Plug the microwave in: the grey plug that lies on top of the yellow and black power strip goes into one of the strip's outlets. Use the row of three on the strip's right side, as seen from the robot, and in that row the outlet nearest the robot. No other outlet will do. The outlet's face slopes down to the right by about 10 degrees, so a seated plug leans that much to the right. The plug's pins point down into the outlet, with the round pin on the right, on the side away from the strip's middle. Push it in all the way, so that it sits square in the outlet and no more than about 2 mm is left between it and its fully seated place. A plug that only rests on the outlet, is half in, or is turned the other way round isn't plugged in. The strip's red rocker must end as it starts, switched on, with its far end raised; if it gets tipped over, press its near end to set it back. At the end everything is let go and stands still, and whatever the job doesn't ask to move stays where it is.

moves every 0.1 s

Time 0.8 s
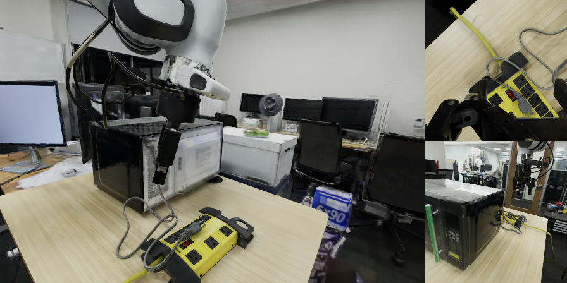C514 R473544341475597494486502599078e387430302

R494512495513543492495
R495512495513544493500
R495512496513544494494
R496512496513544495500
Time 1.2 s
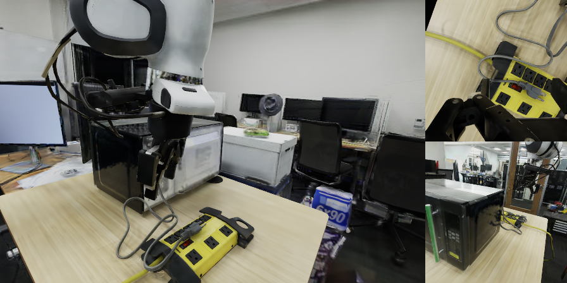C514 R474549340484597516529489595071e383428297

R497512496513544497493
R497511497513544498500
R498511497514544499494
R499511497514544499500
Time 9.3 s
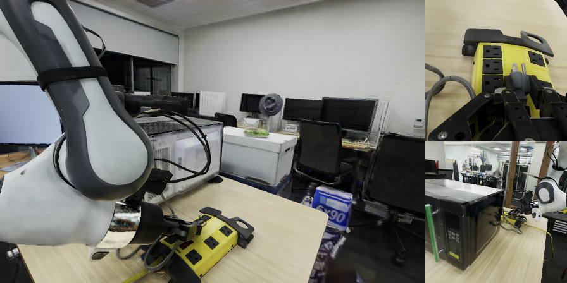C514 R493579353567548557572478434025e402442310

R499483496496500509490
R499482495494500516490
R502482496492501521490
R505482498491501523490
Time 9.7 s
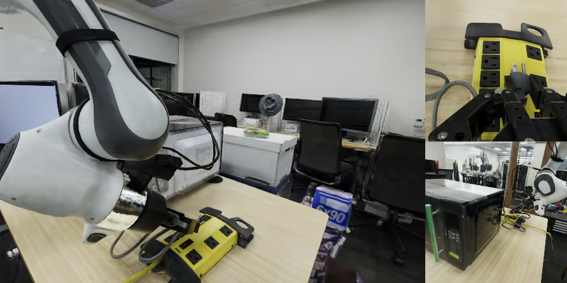C514 R491575350557562554576485437025e398438307

R507487498490501523490
R507492498490501521490
R507498500493502516490
R505502500494503515490
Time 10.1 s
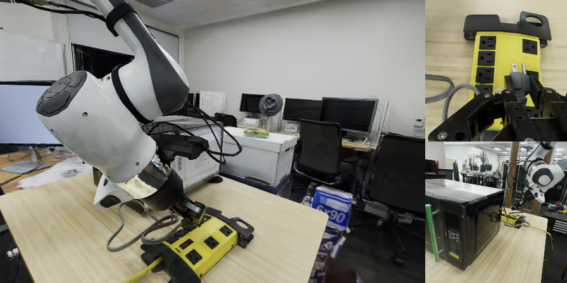C514 R493570348543578546579493439025e396436305

R502504500495503513490
R501504499495502515490
R496506500495502514490
R494506497493501517490
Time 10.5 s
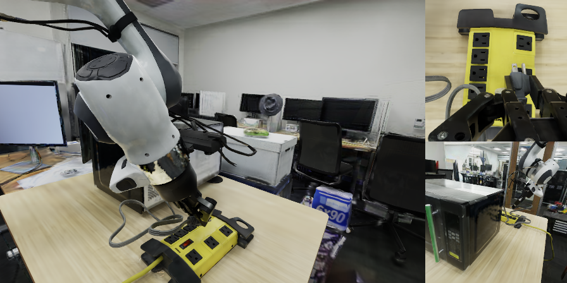C514 R496569346534585540579497439025e397436305

R492505494491500521490
R491504492489500525490
R491503491487501526490
R494502491485501525490
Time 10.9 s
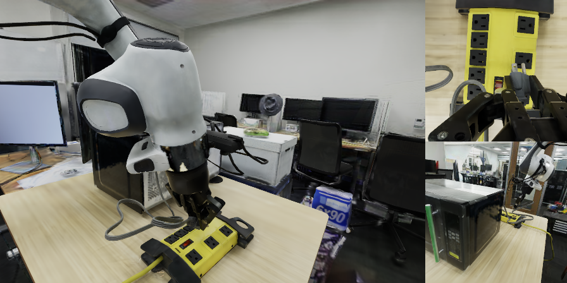C514 R495568342515594530580507440025e396436305

R497503492484500525490
R500507492482500524490
R503512492481500524490
R505516492479500523490
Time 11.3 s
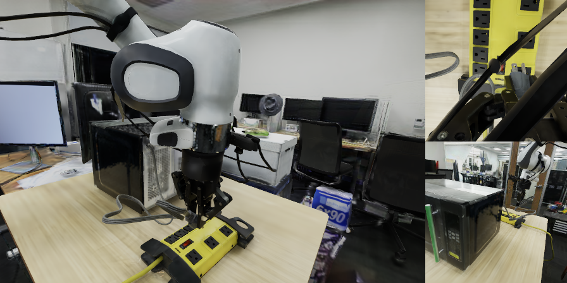C514 R493565339493598516578515439025e399438308

R506518492478500523490
R507519493477499522490
R507519494476499522490
R507519495475499521490
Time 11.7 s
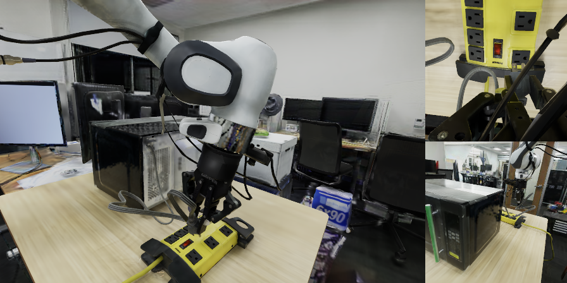C514 R493567336473596498575520436025e408448314

R506519496475500521490
R505519498474500520490
R505520500474500520490
R504521502480499515490
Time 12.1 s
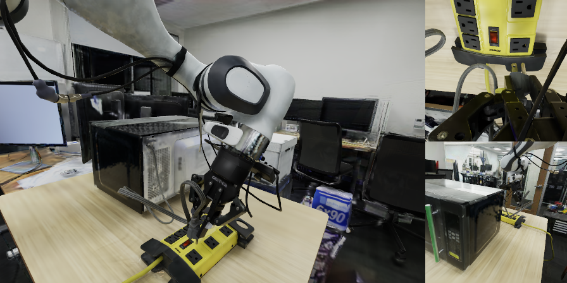C514 R493568334456587479571519432025e417463320

R505523503487499509490
R503521501492499506490
R500517500495500504490
R497513500496500504490
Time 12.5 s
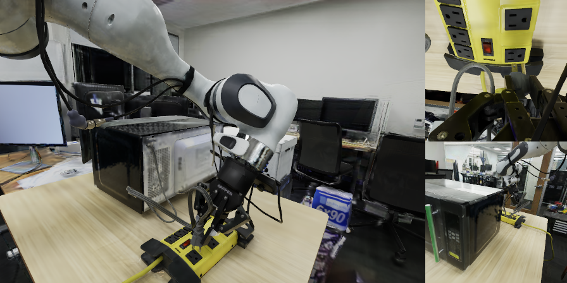C514 R495573335453584473570517431025e421473322

R496510501497500504490e503519509
R494509501497500504490e502517509
R493509503497500504490
R492509505498499504490
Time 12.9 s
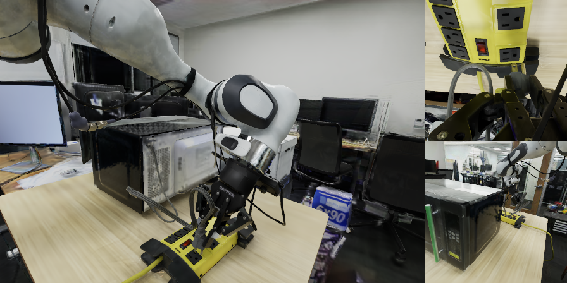C514 R496573334453584472570516430025e422474323

R492509506498499504490
R492509506499499504490
R494509504499499504490
R496507502499499503490
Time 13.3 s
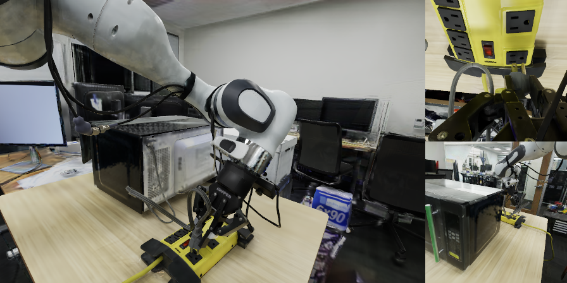C514 R494575335451582471570517430025e422476324

R499504500
hold
R501498499
R500496500
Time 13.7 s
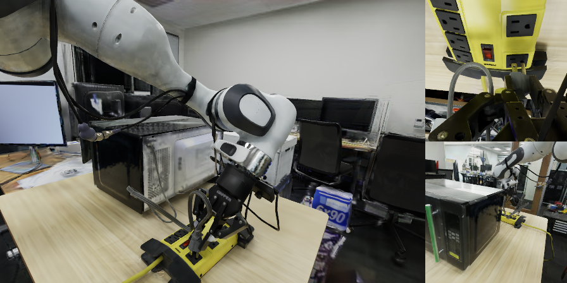C514 R494576335450581470570517431025e422478325

R500497500
R499498500
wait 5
R498499500
R498499501
R498499501
R498499501
R498499501
R498499500
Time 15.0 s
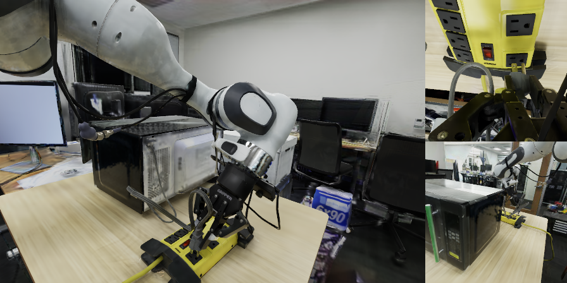C514 R494575335450582471570518431025e423478325

hold
hold
hold
hold
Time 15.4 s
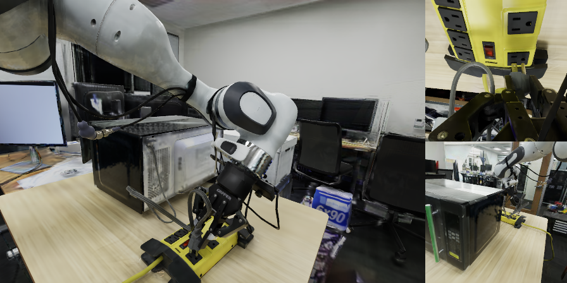C514 R494575335450581471570518431025e422478325

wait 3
R502502500
R502502500
R503503500
R503504500
R503505500
R503506500
R503507500
R503507500
R503508500e499508507
R504509500e499508507
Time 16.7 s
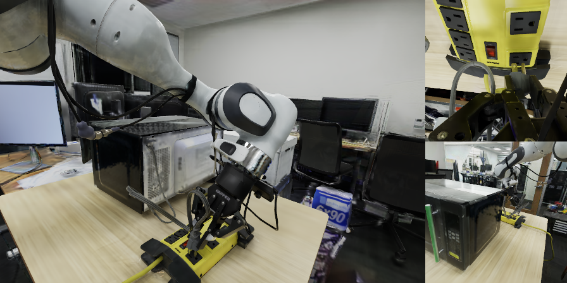C514 R493575335449581472569519430025e422477324

R504509500
R504510500
R504512500498499498490
R504513500498499498490
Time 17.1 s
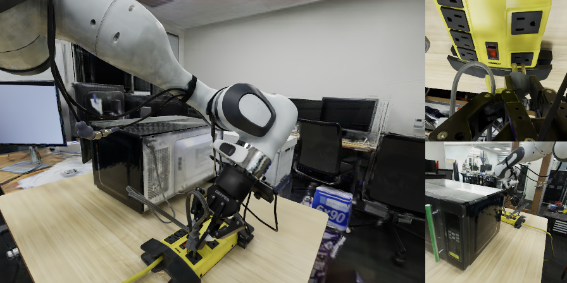C514 R492576335448581473568520430025e422477325

R505512500498499498490
R506511500498499498490
R506510500498499497490
R507509500498499497490
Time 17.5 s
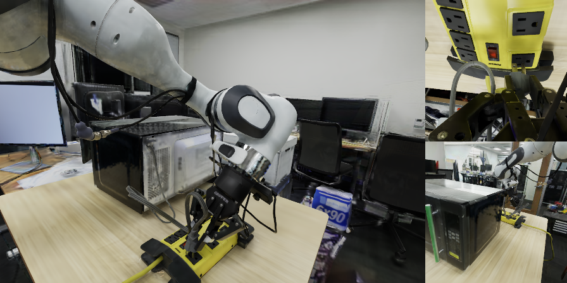C514 R492577335448581472568519430025e422478325

R507509500498499497490
R506509500
R505509501
R504508500
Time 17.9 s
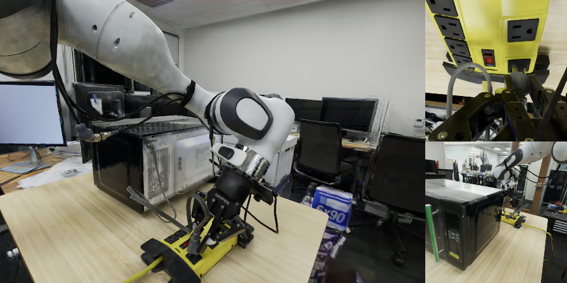C514 R493579335450582471569517430025e422479327

R502503500
R502497500
R503494500
R503494500
R502495500
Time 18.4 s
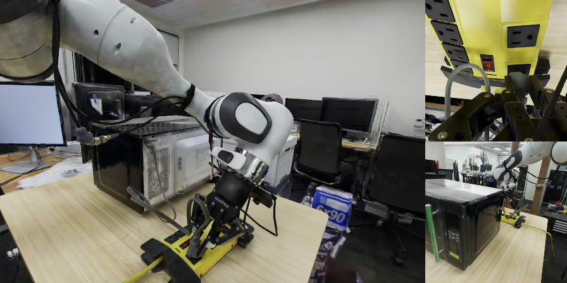C514 R493580335451582470569516430025e422480327

R502495500
R501496500
R500498500
hold
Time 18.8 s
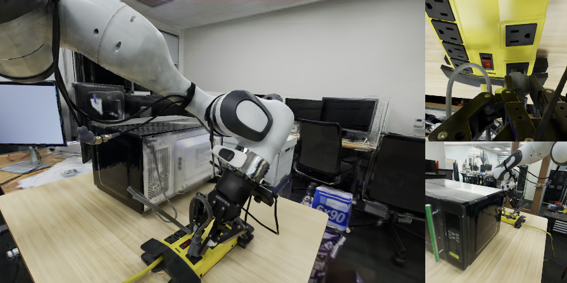C514 R494579336451582470569516430025e422480327

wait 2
R499502500
R499506500
R498509501
R498511501
R498514502
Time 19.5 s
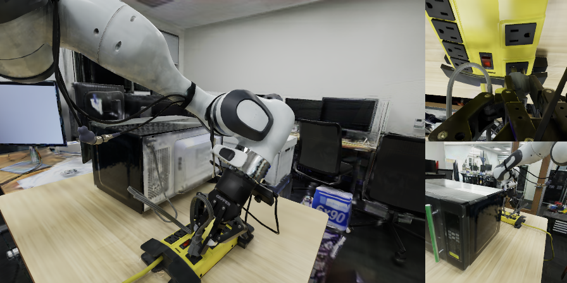C514 R494579335451582470569516430025e422480327

R498516502
R498515502
R499513502
R500511502
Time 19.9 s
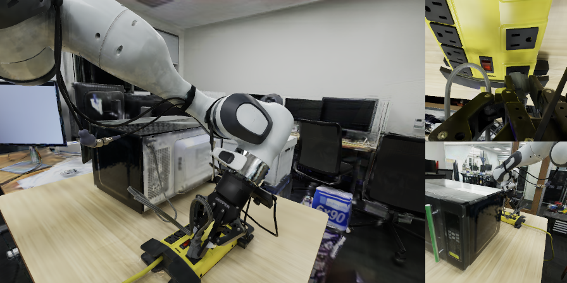C514 R494580336450581470570516430025e422481327

R500510502
R499510502
R499510501
R499510501
R500509501
R500508501
R500506501
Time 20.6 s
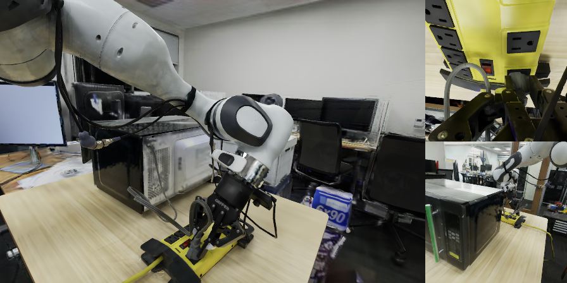C514 R493582336450581470569517430025e422481327

R501506501
R501506501
R501505501
R501505501
R501505501
R501505501
R501505501
R501505501
R501505501
R501503501
R501501500
R501501500500500500520
R501501500500500500520
R501501500500500500520
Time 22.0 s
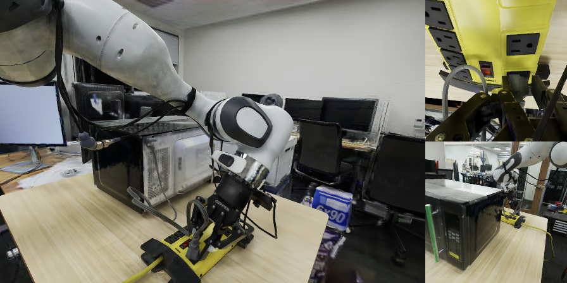C514 R494582336450582470570517430031e422482327

R501499500500500500513
R500494501500500500505
R500492502
R499492501
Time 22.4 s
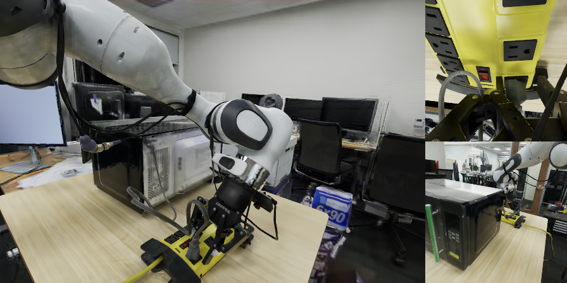C514 R494584336451582470570517430045e423483327

R498493500
R496494499
R496494498
R496495498
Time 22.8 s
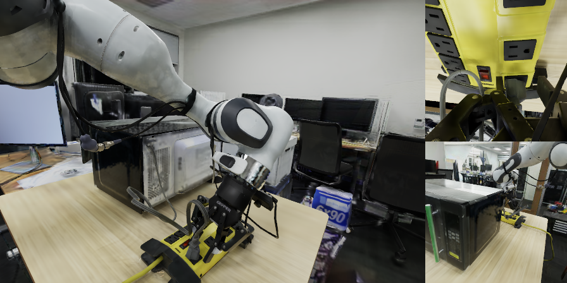C514 R495583336451582470570517431045e423482327

R496496498
R501491501501501498500
R506486504503500495500
R516476511506500491500
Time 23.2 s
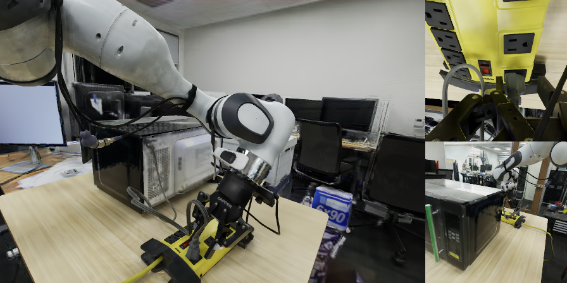C514 R495581336452583471570517430045e423481327

R525468517509500486500
R531464522510500484500
R534464524510500484500
R522477517507500489500
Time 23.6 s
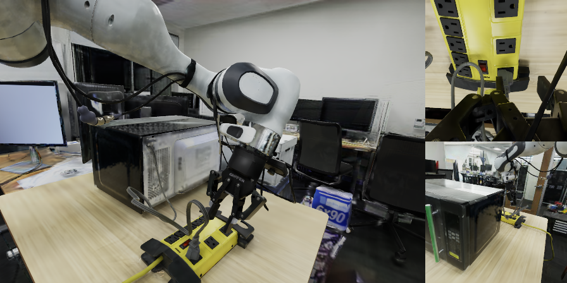C514 R505568342465591480572513432045e420474325

R512491510504500493500
R505503504501500496500
R502509502
R501510502
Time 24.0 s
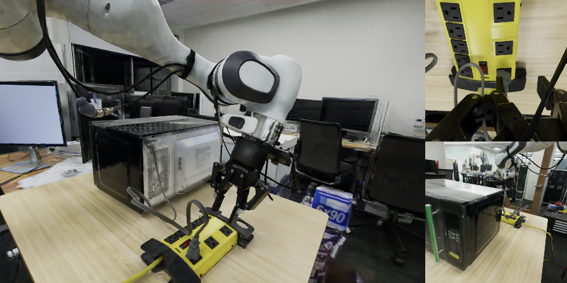C514 R507565343467593482572512432045e419471325

R502509503
R501506502
R501503501
hold
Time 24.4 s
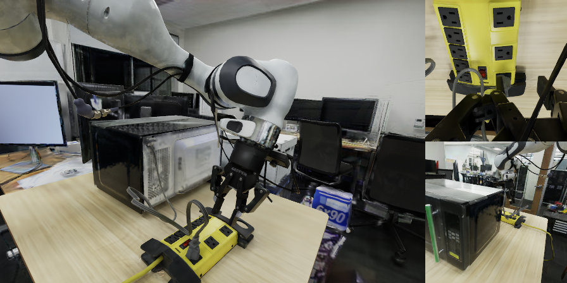C514 R507567344469593481573510432045e419471325

hold
hold
hold
hold
